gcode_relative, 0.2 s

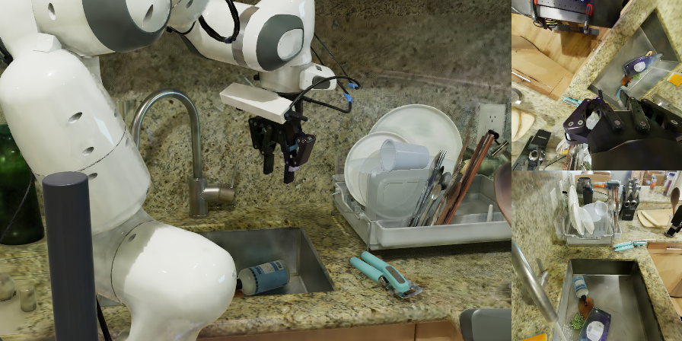R 409 172 268, 8 14 -99, -8 99 14, 47. Camera -411 -638 628, 65 70 -29, 73 -69 0

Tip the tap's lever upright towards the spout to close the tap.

G91 G1 X31.1 Y42.7 Z-13.4 A1.7 B-4.8 C5.3 S6.7
